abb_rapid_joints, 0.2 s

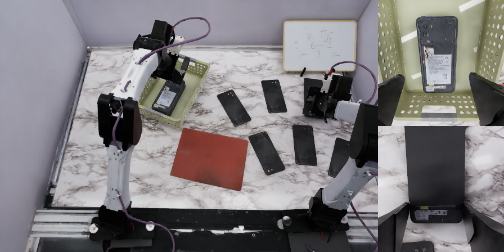R joints -15 104 53 3 -2 -2, 404 -409 25, 64 -14 -75, -22 -98 0, 75. L joints -17 131 125 -56 5 7, 501 153 128, 42 -19 -89, -42 -91 0, 92. Camera -155 76 940, 49 0 -87, -3 -100 -2
T_ROB_R: MoveAbsJ [-15.3,103.7,52.8,2.8,-1.8,-1.9], vmax, fine, tool0;
T_ROB_R: g_MoveTo 75.5;
T_ROB_L: MoveAbsJ [-16.6,130.7,124.6,-56.4,4.7,7.2], vmax, fine, tool0;
T_ROB_L: g_MoveTo 91.8;

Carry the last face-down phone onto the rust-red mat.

T_ROB_R: MoveAbsJ [-15.1,101.4,54.9,1.6,-1.5,-2.0], vmax, fine, tool0;
T_ROB_R: g_MoveTo 61.3;
T_ROB_L: MoveAbsJ [-16.6,132.2,129.9,-61.2,4.8,7.1], vmax, fine, tool0;
T_ROB_L: g_MoveTo 92.4;
